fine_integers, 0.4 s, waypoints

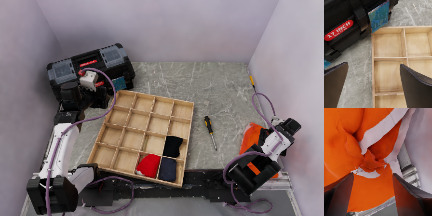R 123 -512 64, 23 -37 -90, -38 -89 26, 61. L 335 281 220, 86 -26 -43, -27 -96 3, 81. Camera -178 11 956, 52 -2 -86, -1 -100 1
12330,-51153,6431,27372,-4894,4280,6112,33453,28066,22030,25038,-3233,15693,8149

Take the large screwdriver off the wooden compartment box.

14281,-48626,12514,27621,-4552,4231,6224,27529,24539,19753,25391,-6197,13618,6042
